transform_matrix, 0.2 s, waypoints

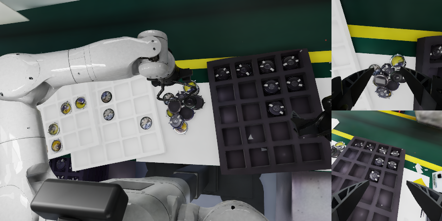R 263 -415 146, 54 20 -82, 38 -92 2, 89. L 369 -8 86, 0 0 -100, 9 -100 0, 75. Camera 143 -197 865, 15 27 -95, 4 -96 -27
right matrix: 0.752 0.380 0.538 0.263 0.324 -0.925 0.200 -0.415 0.574 0.023 -0.819 0.146; gripper: 0.089
left matrix: 0.996 0.086 0.003 0.369 0.086 -0.996 0.003 -0.008 0.004 -0.003 -1.000 0.086; gripper: 0.075

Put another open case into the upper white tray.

left matrix: 0.992 0.128 0.002 0.372 0.128 -0.992 -0.005 -0.042 0.002 0.005 -1.000 0.079; gripper: 0.076
